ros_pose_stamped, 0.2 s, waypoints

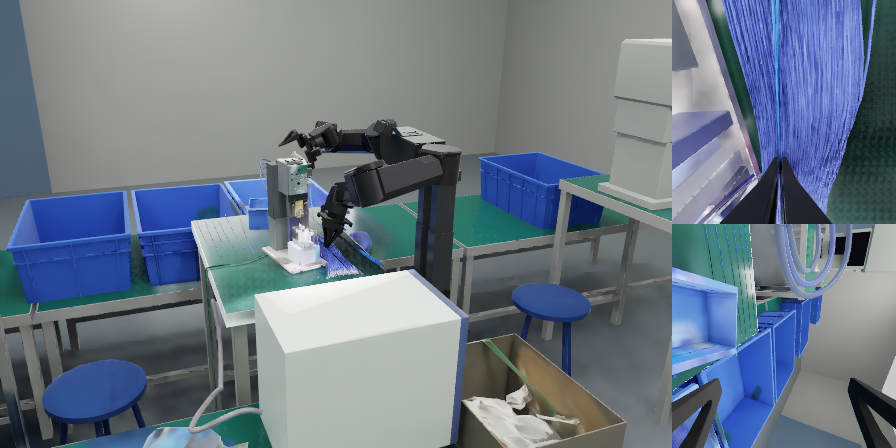R 364 -239 240, 93 1 -37, 37 0 93, 99. L 333 106 36, 32 0 -95, -95 -2 -32, 3. Camera 891 1754 739, -32 -88 -34, -94 34 0
right_pose: {position: {x: 0.3638, y: -0.2394, z: 0.2403}, orientation: {x: 0.583, y: 0.590, z: 0.399, w: 0.392}}
right_gripper: {position: 0.0991}
left_pose: {position: {x: 0.3334, y: 0.1056, z: 0.0360}, orientation: {x: -0.706, y: 0.690, z: -0.115, w: 0.114}}
left_gripper: {position: 0.0030}

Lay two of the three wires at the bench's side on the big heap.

left_pose: {position: {x: 0.3341, y: 0.1045, z: 0.0441}, orientation: {x: -0.708, y: 0.687, z: -0.115, w: 0.114}}
left_gripper: {position: 0.0113}
